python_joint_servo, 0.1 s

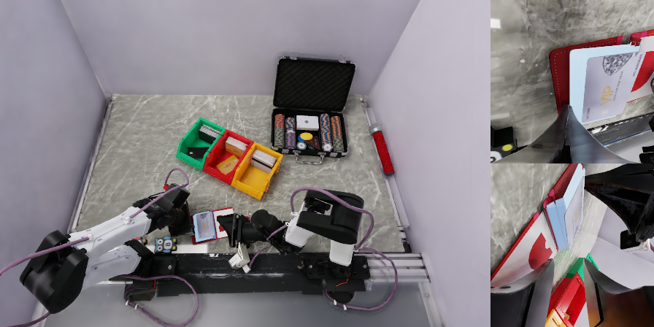R joints 68 106 19 60 -15 -102, 139 57 41, 10 90 -43, -7 44 90, 34. L joints -37 60 21 -31 6 -51, 122 164 19, 23 -29 -93, 20 -92 34, 0. Camera -178 11 960, 51 -3 -86, -1 -100 2
right.servo_j([1.181, 1.853, 0.331, 1.040, -0.256, -1.787])
right.gripper.move(0.034)
left.servo_j([-0.645, 1.050, 0.368, -0.536, 0.104, -0.884])
left.gripper.move(0.000)

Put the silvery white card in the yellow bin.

right.servo_j([1.178, 1.853, 0.329, 1.047, -0.277, -1.788])
left.servo_j([-0.654, 1.048, 0.371, -0.554, 0.094, -0.894])
